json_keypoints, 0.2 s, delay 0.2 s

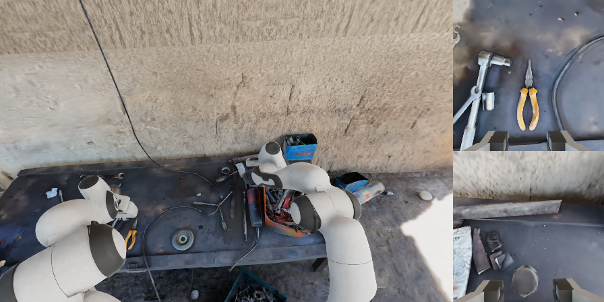R 796 -175 103, 42 3 -90, 9 -100 1, 39. L 452 533 186, 0 0 -100, -4 -100 0, 29. Camera -45 29 1133, 68 0 -73, -4 -100 -3
{"right": {"points": [744.7, -179.3, 211.1, 793.1, -146.0, 102.4, 798.3, -204.6, 102.7]}, "left": {"points": [452.6, 532.5, 305.8, 451.4, 507.9, 185.8, 453.2, 557.3, 185.8]}}

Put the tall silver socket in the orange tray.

{"right": {"points": [752.6, -176.7, 204.0, 802.1, -142.2, 95.9, 807.4, -202.4, 96.1]}, "left": {"points": [452.6, 532.4, 305.7, 451.5, 508.0, 185.6, 453.2, 557.2, 185.7]}}
